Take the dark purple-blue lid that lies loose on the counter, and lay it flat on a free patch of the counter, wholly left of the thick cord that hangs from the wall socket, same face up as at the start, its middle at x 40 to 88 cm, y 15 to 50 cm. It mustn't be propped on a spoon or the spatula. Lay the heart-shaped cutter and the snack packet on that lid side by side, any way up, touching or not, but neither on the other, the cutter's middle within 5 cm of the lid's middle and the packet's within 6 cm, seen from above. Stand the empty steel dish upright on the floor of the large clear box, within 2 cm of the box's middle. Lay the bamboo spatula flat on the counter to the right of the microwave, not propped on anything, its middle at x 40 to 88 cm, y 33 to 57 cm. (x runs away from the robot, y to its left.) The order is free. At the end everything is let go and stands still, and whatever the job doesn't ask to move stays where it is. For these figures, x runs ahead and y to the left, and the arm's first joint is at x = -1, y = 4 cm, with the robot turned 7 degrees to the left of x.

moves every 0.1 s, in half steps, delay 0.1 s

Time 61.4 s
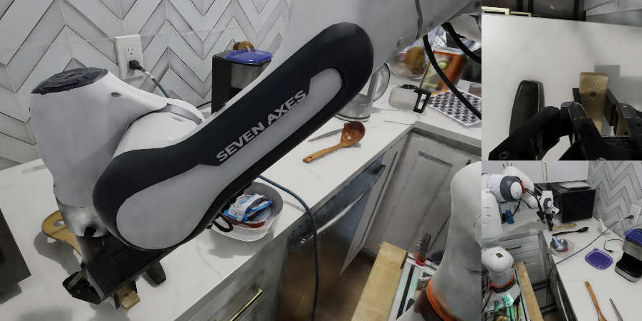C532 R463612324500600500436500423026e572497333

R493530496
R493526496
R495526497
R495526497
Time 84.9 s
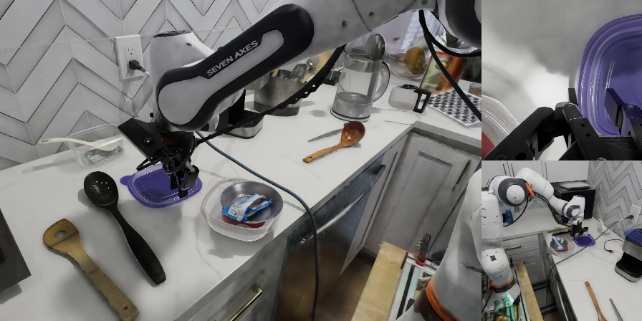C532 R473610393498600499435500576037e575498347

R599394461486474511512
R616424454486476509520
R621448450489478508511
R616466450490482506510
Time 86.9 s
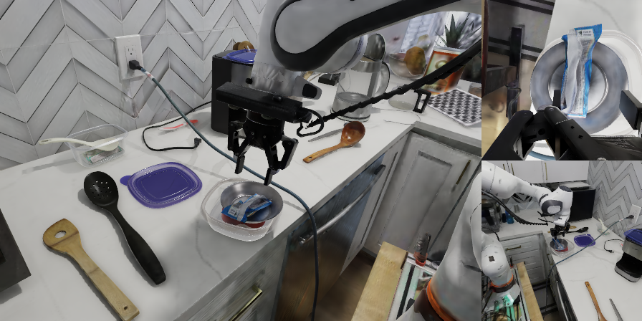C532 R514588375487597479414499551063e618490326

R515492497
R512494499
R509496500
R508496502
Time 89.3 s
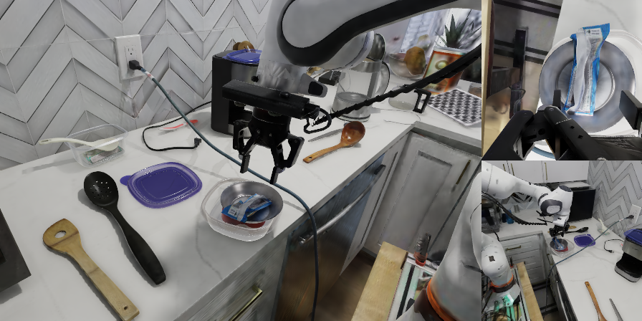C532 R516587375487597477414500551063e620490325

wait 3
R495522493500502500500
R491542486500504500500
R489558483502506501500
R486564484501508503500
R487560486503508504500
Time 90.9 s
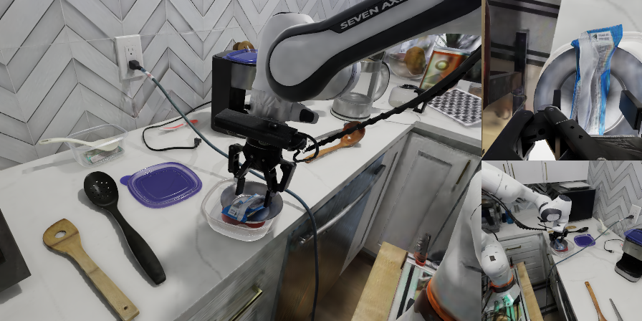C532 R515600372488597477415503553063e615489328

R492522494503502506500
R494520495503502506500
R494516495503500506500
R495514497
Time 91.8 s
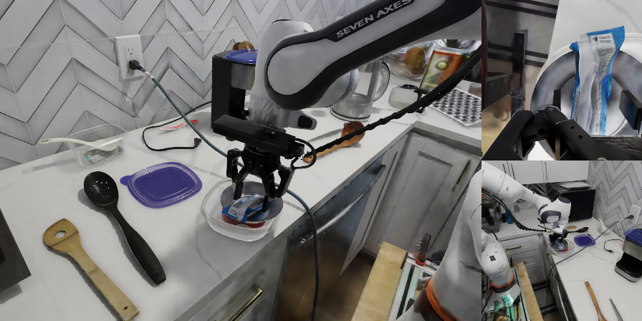C532 R514602371487597477416502554063e614489328

R501504498
hold
R504498505
R504496505
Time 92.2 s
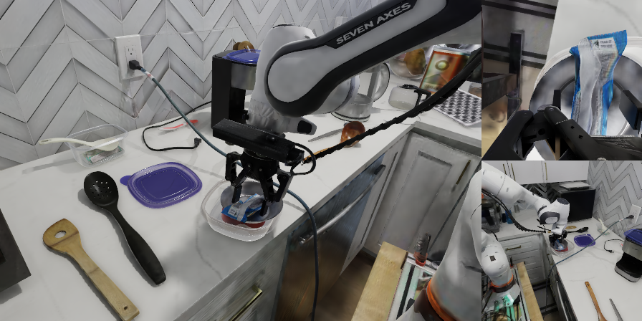C532 R513604370486597478416500554063e614489328

R504496505
R504496502
R503496499
hold
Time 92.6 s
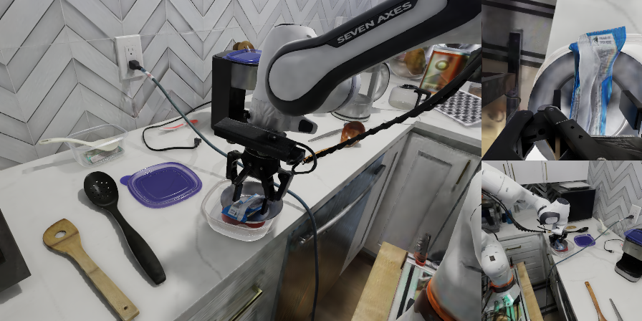C532 R513603371485597478416499554063e615489328

hold
hold
hold
hold
R500500500499500497460
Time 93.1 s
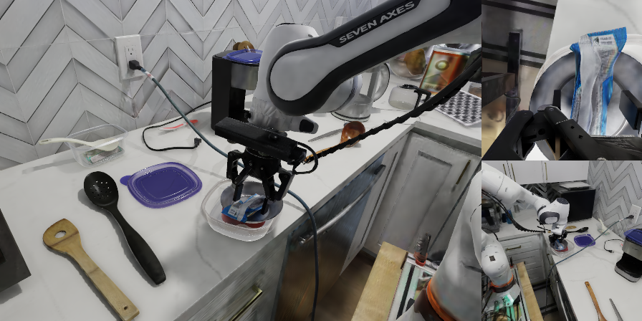C532 R514603371485597479416499554063e615489328

R500500500499500497460
R500500500499500497460
R500500500499500497460
R500500500499500497462
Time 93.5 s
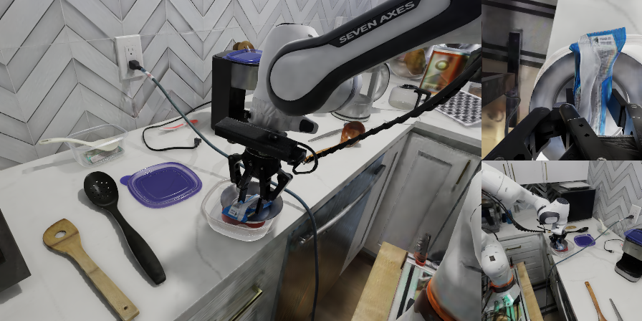C532 R514603371485597479416499554038e615489328

R500500500499500497465
R500500500499500497466
R500500500499502497466
R499500502498502499467
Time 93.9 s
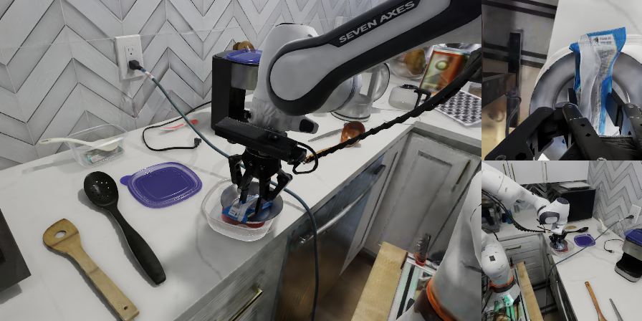C532 R514603371486597478415499553034e615489328

hold
hold
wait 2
R497472501
R497444501501500498490
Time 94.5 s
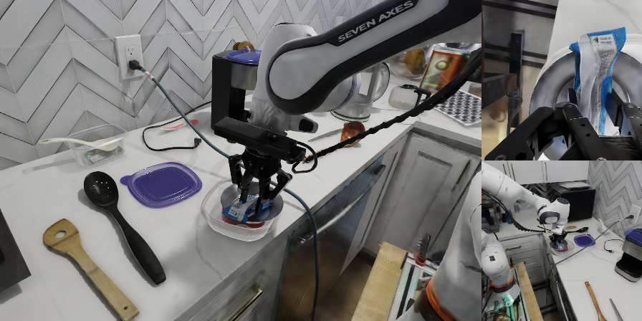C532 R514603371486597478416500554034e615489328

R473422522504504497490
R451408542509508496490
R436430559513510493490
R427462566514510491490
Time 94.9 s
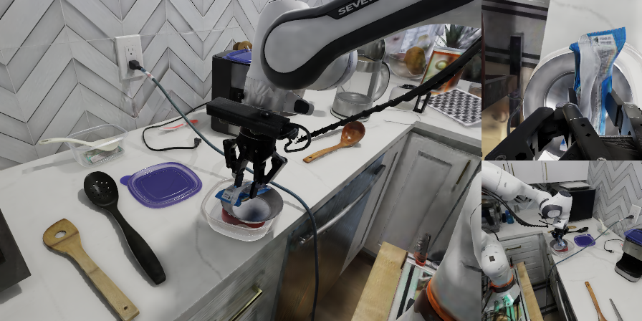C532 R509593373486597479418500557034e614489328

R421492569510510489490
R437510555507506490490
R436518557507506490490
R433518560510506489490
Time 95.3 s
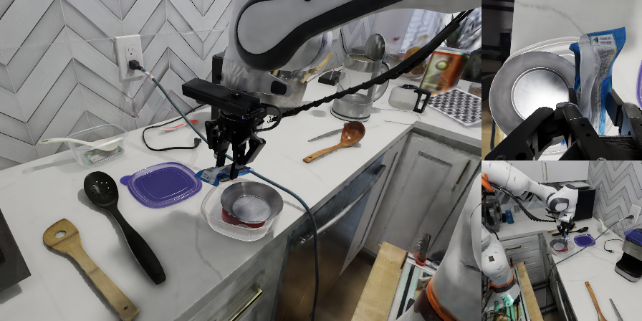C532 R499589381487598483421500561034e605489332

R425516567512506490490
R436510554510504494490
R432512557508506493490
R430514561510506494490
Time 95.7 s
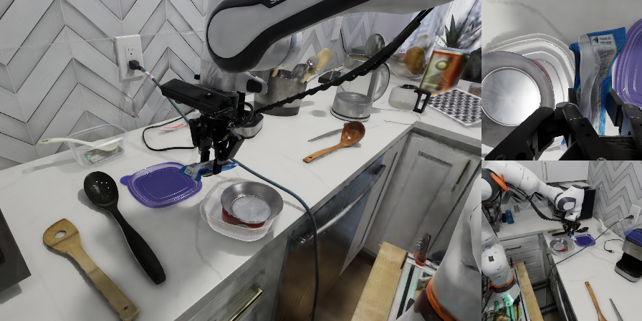C532 R490592388490599486423501564034e595490338

R423514566511508492490
R437512553508504493490
R434514554508506493490
R430514556509506491490
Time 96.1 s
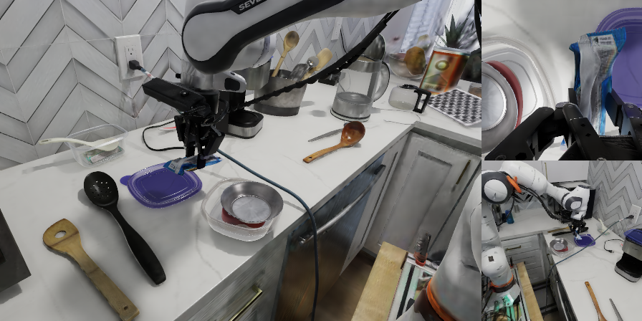C532 R481594396492599489426501567034e585493344

R422514563511506492490
R435512552508504493490
R430516552508504493490
R428518555511506492490
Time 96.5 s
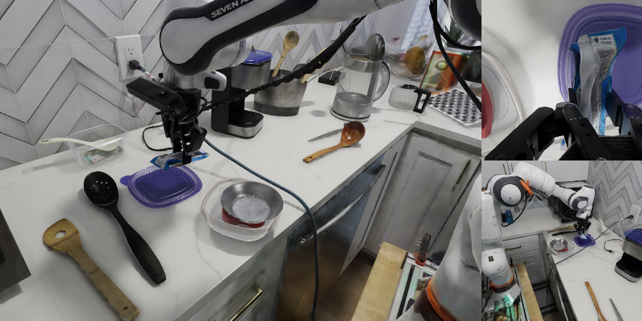C532 R472596403494599492429502570034e576498350

R420520562511506492490
R434516549510504494490
R433528546511504492490
R437536544511506492490
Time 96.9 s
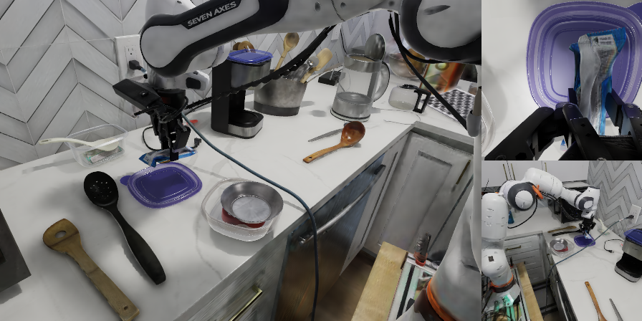C532 R464599410496600494431502573034e567504355

R438538542511506492490
R449530532510502494490
R463532524509500496490
R477530515509498496490
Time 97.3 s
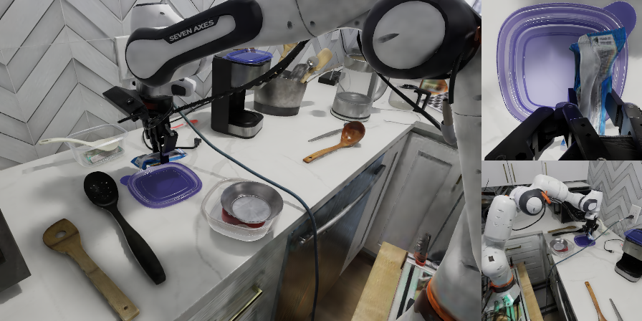C532 R457605415498600496434502575034e560511360

R486528509509498496490
R490522506508498497490
R491518504510498498490
R490516506509498500490
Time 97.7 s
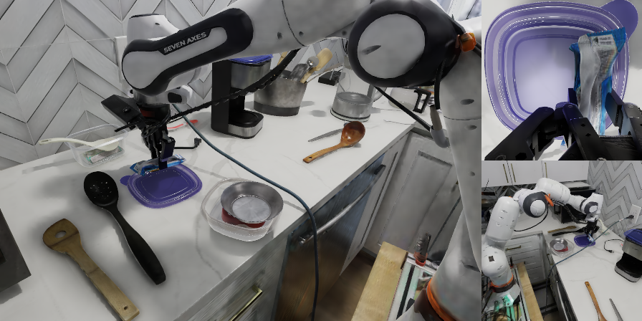C532 R456610416500600496435504576034e557514361

R487516507511498501490
R487512507511496501490
R487514507510496503490
R487514507510496503490
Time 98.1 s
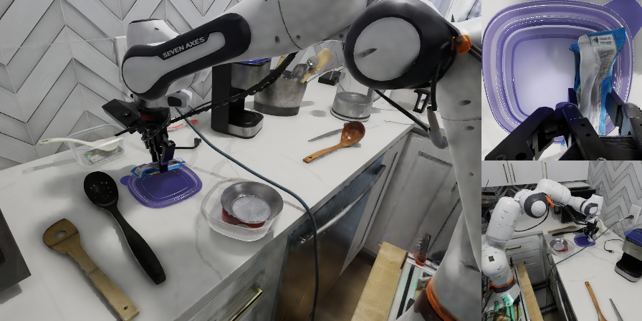C532 R456612416501600495435504576034e556515361

R487510507510496503490
R488506505510496503490
R488502505510496503490
R488500505510496503490
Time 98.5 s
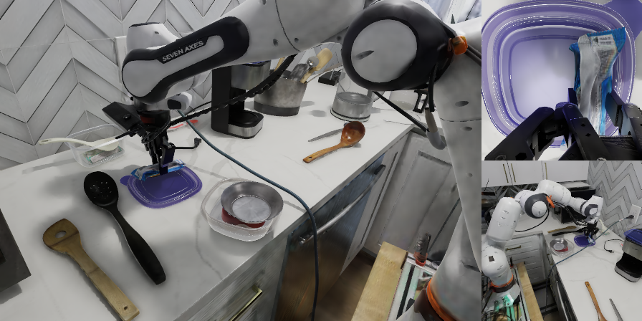C532 R456614416501600495435505576034e556515362

R488500505510496503490
R488500505510496503490
R491500504510496503490
R497502501506498501490
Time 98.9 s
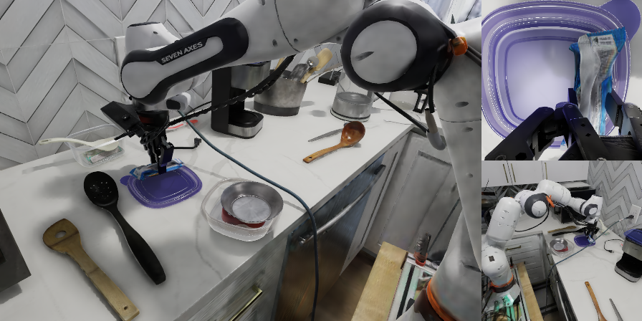C532 R455613417500600498434502575034e555516361

hold
R506500501
R506498501
R504496500
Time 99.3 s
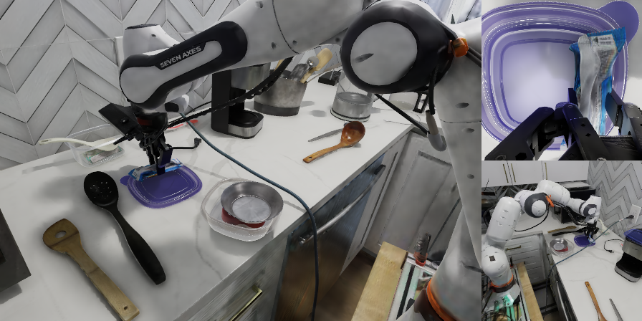C532 R454614417500600500434500575034e555515360

R504496497
R502496496
R502496496
R502496496
R502496496
R502498496
hold
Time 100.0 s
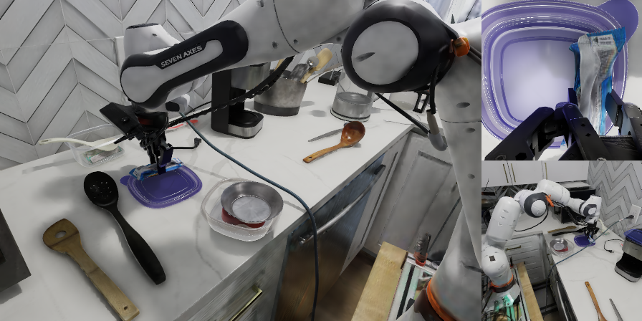C532 R455614417500600500434500575034e555515360

hold
hold
hold
hold
R498498499500500500519
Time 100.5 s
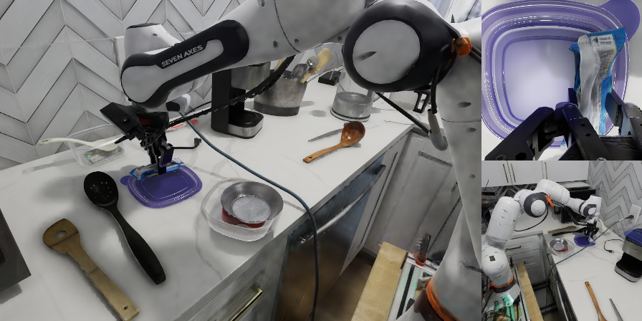C532 R455614417500600500434500575034e555515360

R498498499500500500519
R498498499500500500519
R499498502500500500511
R502472501499498497500
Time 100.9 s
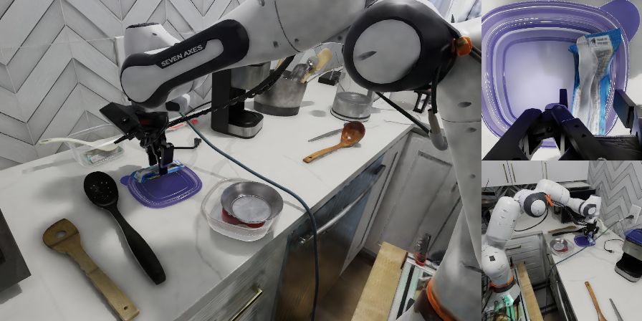C532 R455613416500600500434500575052e556515360

R503446499
R530428477489488486493
R558418453482478475493
R574430439479474471483
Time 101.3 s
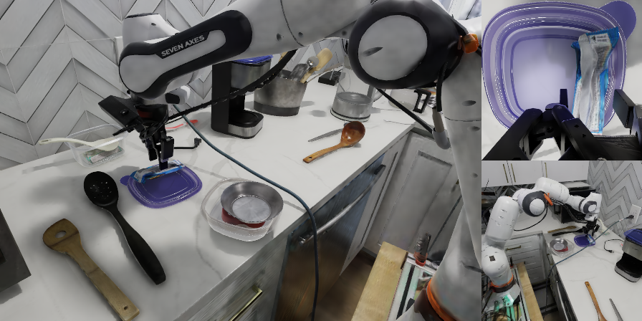C532 R457607415503600498433503574048e557513359

R576446436478472473488
R573464441480474474492
R576476440480472474489
R579482440478472473489
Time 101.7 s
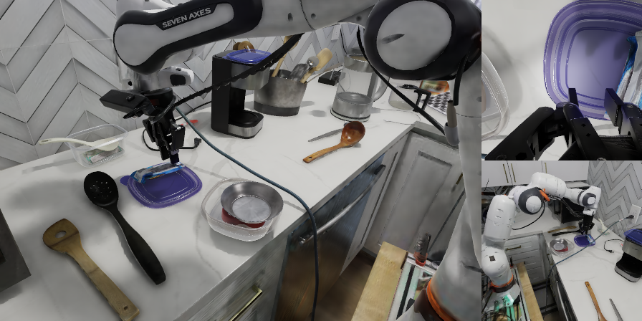C532 R467599406516598490427519565033e560510357

R579484440479474476491
R581482439479474476500
R581480439479474476500
R579480440481474476500
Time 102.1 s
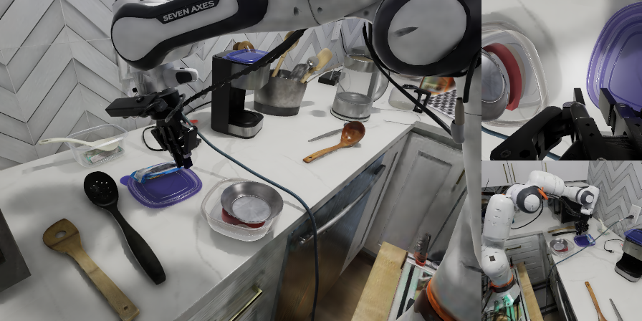C532 R477597397530594483424534555022e561508356

R560484454484478483500
R552486461488482485500
R546488468487484486500
R544488471489484487500
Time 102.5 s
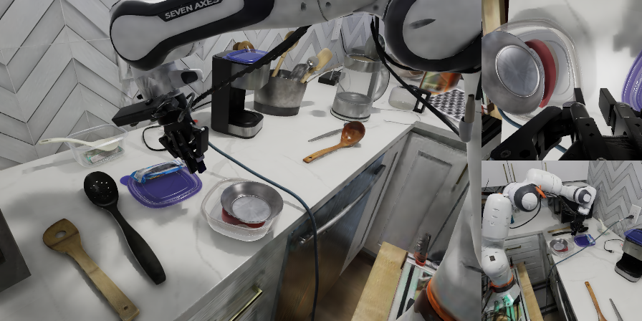C532 R486595390539590480423544546022e563506354

R540488476488484489500
R534488477489486490500
R530490482491488491500
R527490483493490492500
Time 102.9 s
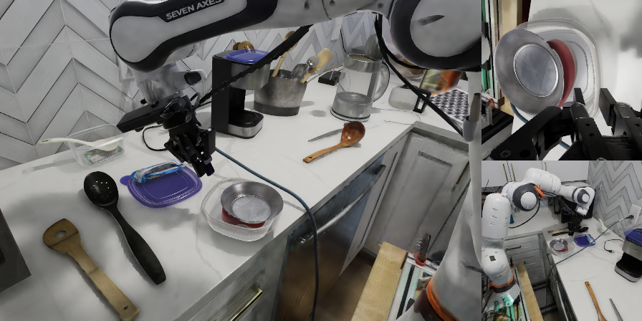C532 R490594386545587479423550541022e564506353

R524490483492490494500
R524490483492490494500
R521490486492490494500
R516490490494490495500
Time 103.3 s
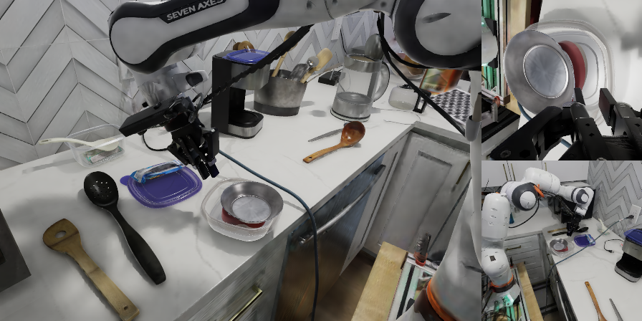C532 R493593384548585478424552538022e564505353

R513492493495492497500
R509494496495492497500
R508494497495494497500
R508494497496494498500
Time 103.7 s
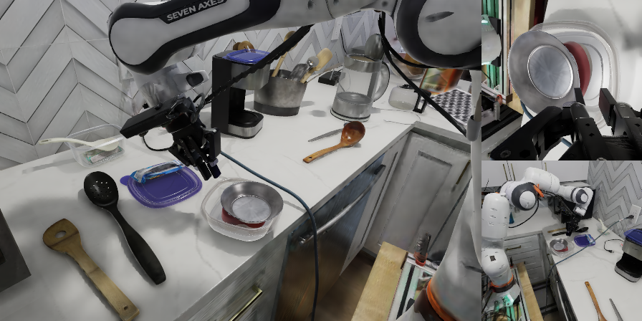C532 R494593383549585478424553537022e564505352

R507494499496494498500
R505494498496496498500
R504494500
hold
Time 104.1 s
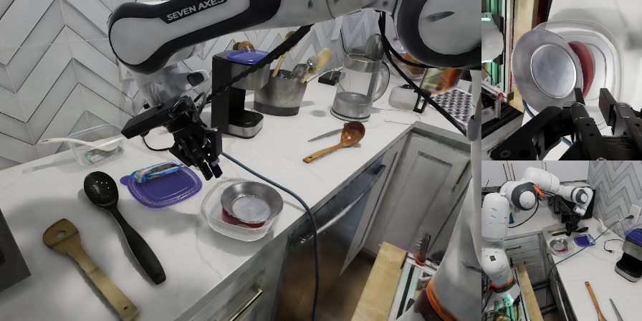C532 R495593383550584478424555535022e564505352

hold
hold
hold
hold
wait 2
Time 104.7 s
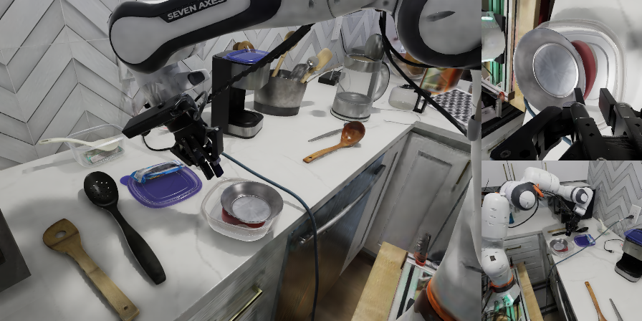C532 R495592383550584478424555534022e564505352

hold
R496500498
R496502498
R496502498
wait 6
R507520495
R516532490
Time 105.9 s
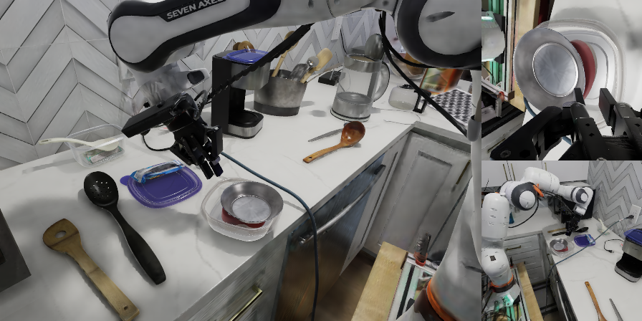C532 R495592383550584478424555534022e564505352

R522540489
R522542489
R519540490
R516536490502500505500
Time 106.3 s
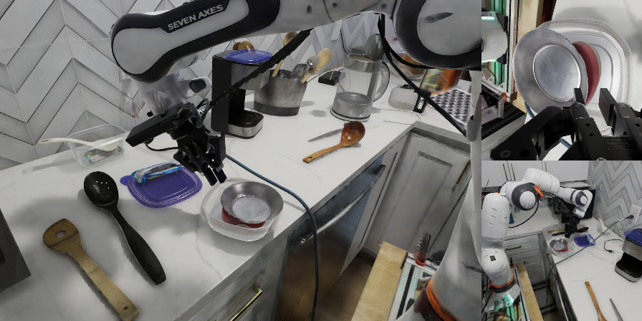C532 R497596382552582477425557533022e564505352

R515528492501500507500
R515524492503500508500
R515520492503500508500
R515518492503500508500
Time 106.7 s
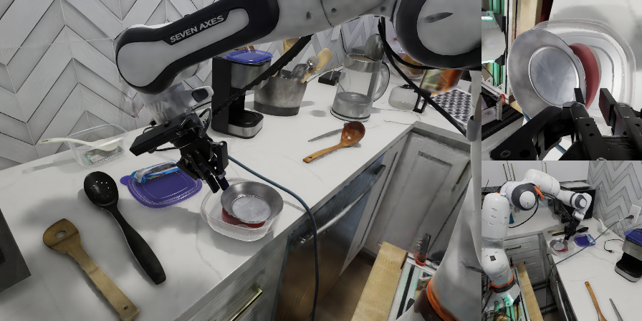C532 R498600382553582477425558533022e564505352

R515514492503500508500
R515514492503500508500
R513510493503500508500
R510508494503500508500
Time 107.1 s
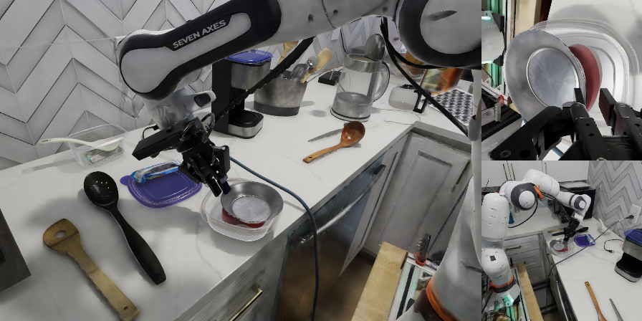C532 R500602381553582477425557533022e565504352

R508504493503500508500
R507502495503500508500
R507502495503500508500
R507502495501500507500
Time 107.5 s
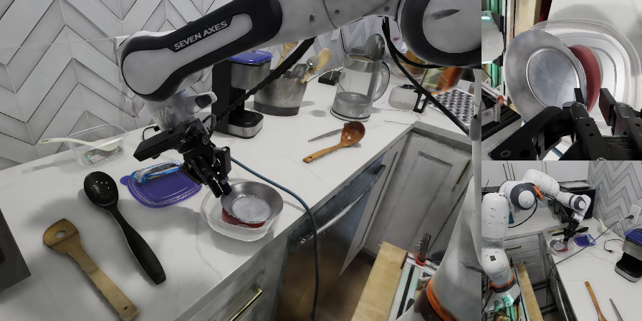C532 R500603381552582477425557533022e565504352

R508502493
R510502494
R507504495
R502504496
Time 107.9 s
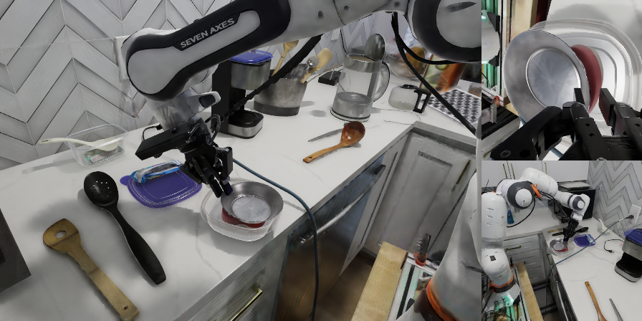C532 R501602381550584478423555534022e567502351

R499504497
R496502500
R496502500
R496502503
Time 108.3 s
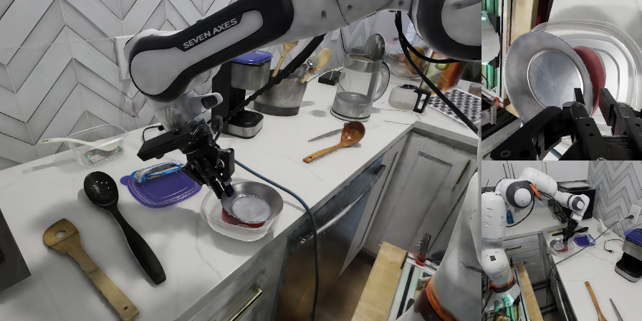C532 R501603380550584478423555534022e568502350

R496502503
R496502503
R496502503
R496502503
R496500503
R496500503
R496500503
R496500503
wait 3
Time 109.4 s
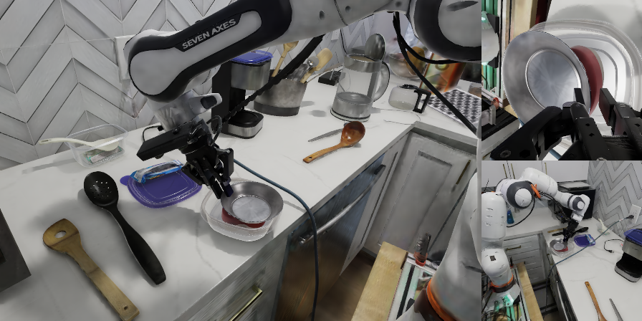C532 R501603381550584478423554534022e568502351

hold
hold
R502498496
R502498496501500498478
R504498497501500498478
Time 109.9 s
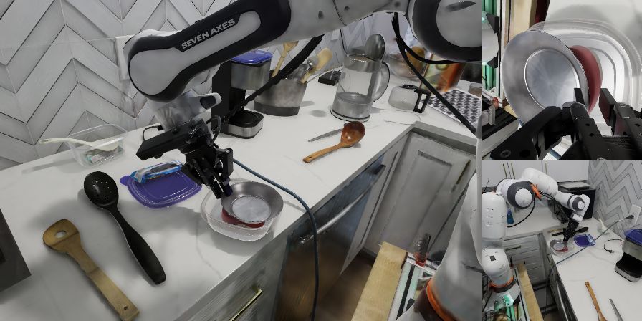C532 R500603381550584478423554534021e567502351

R504498497501500498482
R504498497501500498492
hold
hold
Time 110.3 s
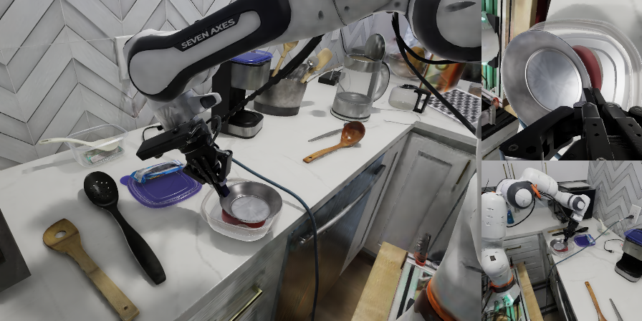C532 R501603381550584477423555534005e567502351

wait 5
R500474500
R502446501
R514434525502498501497
R527430548502496501497
